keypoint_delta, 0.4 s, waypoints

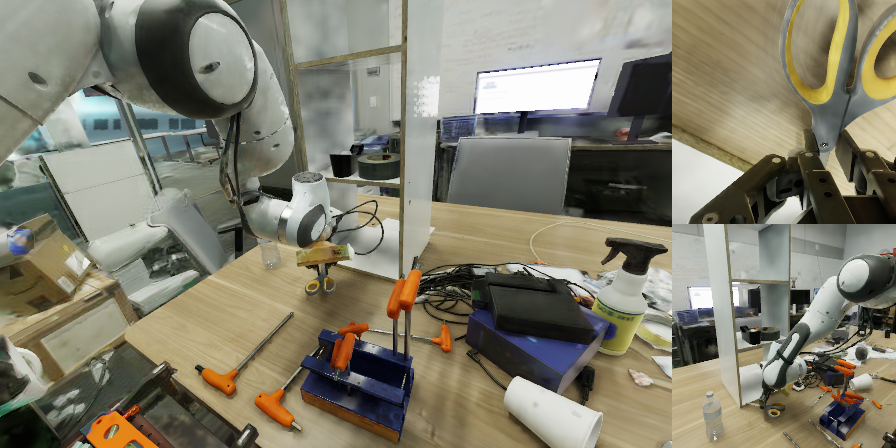R -86 495 713, -2 96 27, -100 1 -9, 21. Camera 534, -4 43 90, 100 9 0

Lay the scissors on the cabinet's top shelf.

R491348476488504480530503493
